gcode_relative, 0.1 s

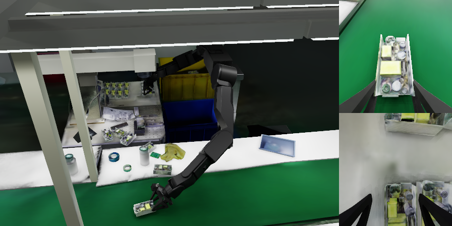R 437 -402 30, 47 -1 -88, 0 -100 1, 71. L 438 670 3, 76 19 -62, 24 -97 0, 49. Camera 455 1631 1210, -9 -82 -56, -99 10 0

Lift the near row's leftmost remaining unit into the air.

T1 G91 G1 X0.0 Y0.0 Z-1.5 A0.0 B0.0 C0.0 S71.1
T2 G91 G1 X0.0 Y0.0 Z0.0 A0.0 B0.0 C0.0 S5.5
